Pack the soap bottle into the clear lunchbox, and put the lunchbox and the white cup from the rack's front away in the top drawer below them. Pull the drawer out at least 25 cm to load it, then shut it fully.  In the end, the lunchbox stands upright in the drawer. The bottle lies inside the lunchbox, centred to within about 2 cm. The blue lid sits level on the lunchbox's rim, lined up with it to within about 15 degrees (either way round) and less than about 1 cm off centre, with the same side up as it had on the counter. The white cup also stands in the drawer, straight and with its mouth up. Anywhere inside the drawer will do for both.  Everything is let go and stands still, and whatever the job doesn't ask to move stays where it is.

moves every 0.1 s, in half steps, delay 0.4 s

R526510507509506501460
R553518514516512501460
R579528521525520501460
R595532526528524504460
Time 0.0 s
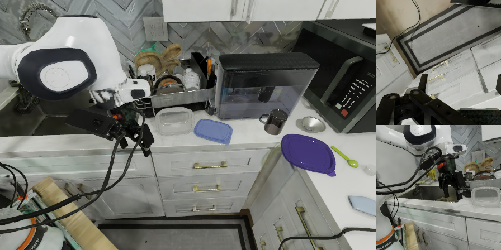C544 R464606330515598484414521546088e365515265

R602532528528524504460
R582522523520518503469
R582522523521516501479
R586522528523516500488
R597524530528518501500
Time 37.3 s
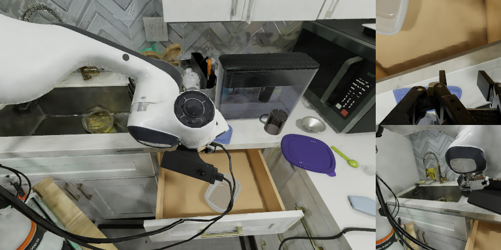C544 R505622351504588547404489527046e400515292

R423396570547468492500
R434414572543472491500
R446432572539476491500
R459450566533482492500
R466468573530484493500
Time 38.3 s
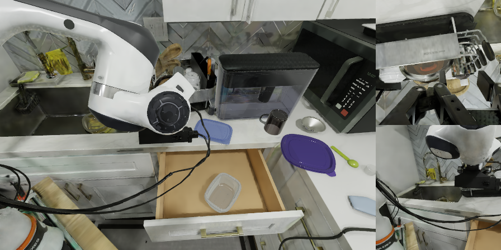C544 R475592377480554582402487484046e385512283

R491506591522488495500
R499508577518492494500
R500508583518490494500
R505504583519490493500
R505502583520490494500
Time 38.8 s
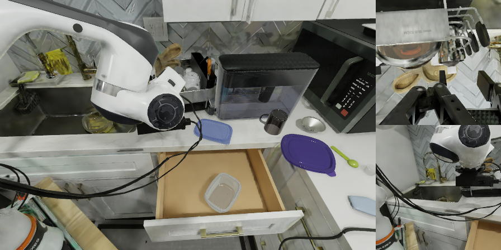C544 R467589388474544586403490476046e387512284

R508504578518492494500
R516506562513496494500
R520506555510498495500
R522504549510498495500
R523502547510498495500
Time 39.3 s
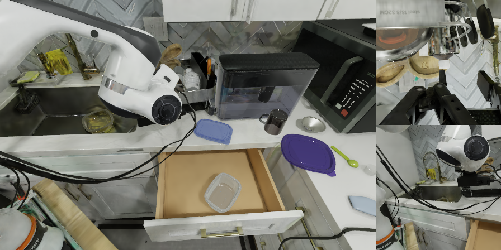C544 R459589401466534588406494466046e391512289

R522504544510498495500
R523506543510498495500
R524506541509500494500
R524506541508500495500
R522506540508500495500
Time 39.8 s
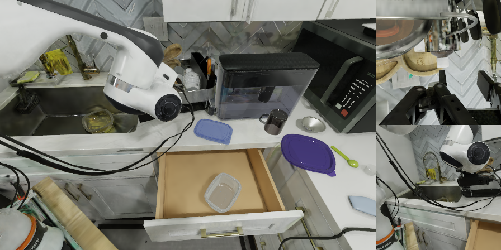C544 R457589408463530588407496463046e393513293

R524506536508500495500
R527506529506502494500
R529508525506502494500
R530506523505502496500
R530506523505502496500
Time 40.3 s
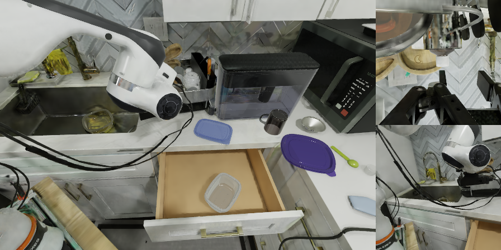C544 R455589411461527588408497461046e394514295

R531506522505504496500
R526508519
R520508513
R513506506
R508502503
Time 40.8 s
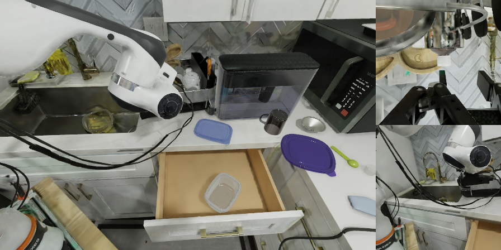C544 R456589412461527588408498460046e395514295

R504498498
R499496497
R498496496
R495498497
R495498497
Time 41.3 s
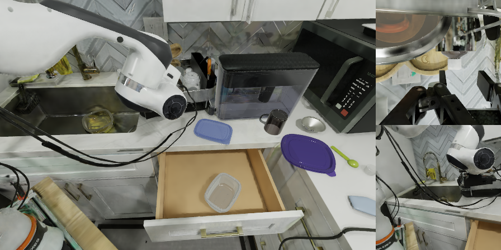C544 R459590415462526589408500461046e398515299

R496498495
R496498495
R496498495
R496498495
R496498495
R496500495
R495502497
R497502498
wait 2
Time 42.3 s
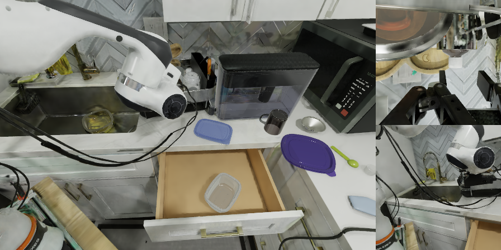C544 R459590415463526589408500462046e398515298

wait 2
R495504516
R488510530
R483514546
R482518552
R485522550
R492522547
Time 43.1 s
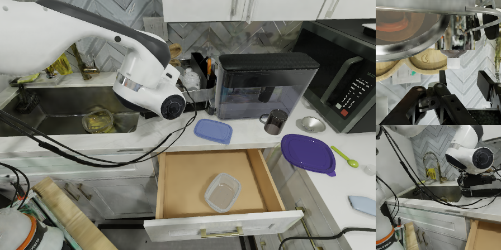C544 R458590415463526589408500462046e397515298

R498520541
R505518538
R506514536
R509512534
R509512534
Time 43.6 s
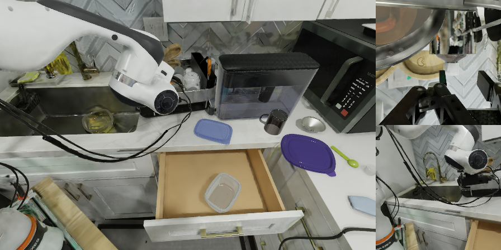C544 R454591421463526589407499462046e397515300

R508512536
R508514536
R509512531
R509512527
R512510522
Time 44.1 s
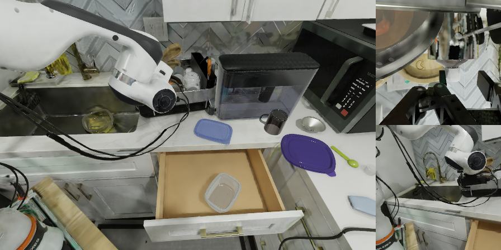C544 R452593425463526589407498462046e397515301

R513508520
R513508520
R513508520
R513508517
R509508512
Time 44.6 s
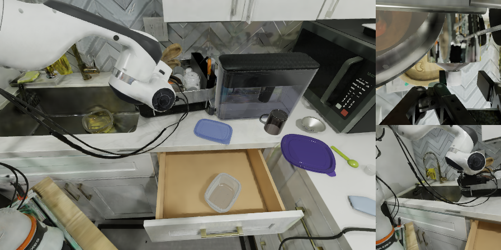C544 R451593426463526589407498462046e398516302

R506504506
hold
R499496497
R499494494
R499494494
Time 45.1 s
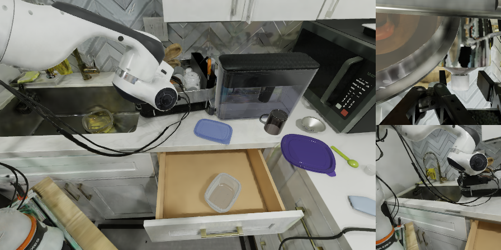C544 R453595429463526589408500462046e400517304

R496496495
R496496495
R493496496
R495496497
R495496497
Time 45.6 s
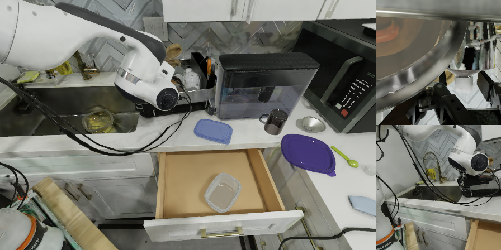C544 R454595429463526589407500462046e400517305

R496496495
R496496495
R496496495
R496498495
R496500495
R498502496
R498502496
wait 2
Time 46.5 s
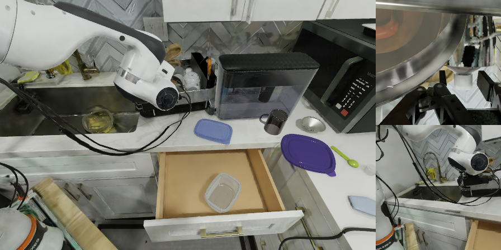C544 R453594429463526589408500462046e400517305

hold
hold
hold
R502500501500500500460
R502500501500500500460
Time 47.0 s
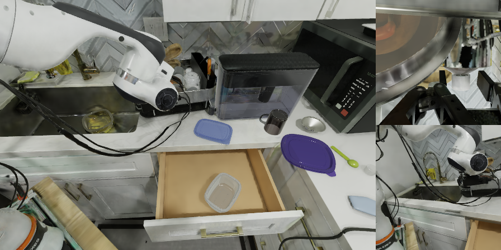C544 R453594429463526589408500462046e400517305

R502500501500500500460
R502500501500500500468
R502502501500500500477
R502502501500500500478
R502502501500500500478
hold
